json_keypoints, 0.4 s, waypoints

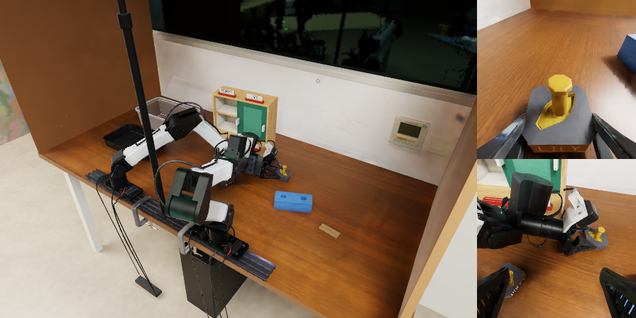R 280 -176 163, 84 23 -50, 26 -96 1, 92. L 450 -228 24, 26 -90 -34, -96 -28 2, 60. Camera -598 -742 901, 67 47 -57, 57 -82 -1
{"right": {"points": [179.6, -203.1, 222.2, 265.4, -122.0, 162.2, 295.0, -230.0, 163.1]}, "left": {"points": [419.0, -120.1, 65.4, 411.2, -239.6, 24.8, 488.3, -217.3, 23.5]}}

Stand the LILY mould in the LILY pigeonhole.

{"right": {"points": [179.7, -203.1, 222.1, 265.4, -121.9, 161.8, 294.8, -230.4, 162.4]}, "left": {"points": [387.0, -103.9, 106.5, 422.3, -214.1, 69.2, 457.1, -195.9, 69.1]}}
